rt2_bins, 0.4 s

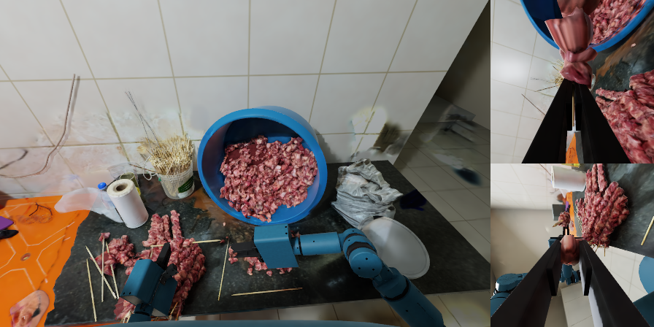R 357 19 248, 10 94 -32, -3 -32 -95, 17. L 393 227 199, 100 -8 0, -3 -33 -94, 2. Base. Camera 60 0 798, 77 -1 -63, 0 -100 1

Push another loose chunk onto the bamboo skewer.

0 139 136 136 128 128 126 245 128 128 128 128 128 128 255 128 128 128
